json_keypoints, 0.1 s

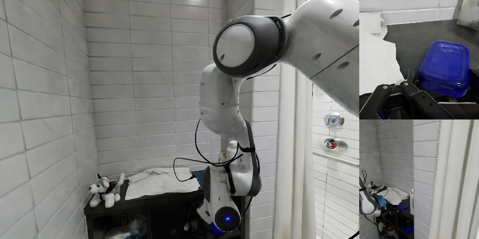R 544 -121 303, 71 -65 -29, -68 -74 0, 73. Camera 89 417 721, 79 -60 -10, -61 -79 -3
{"arm": {"points": [459.2, -42.9, 337.2, 575.3, -86.5, 302.7, 512.4, -155.0, 303.1]}}

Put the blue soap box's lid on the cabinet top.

{"arm": {"points": [468.7, -45.8, 332.0, 572.7, -102.3, 296.5, 532.7, -145.5, 296.8]}}
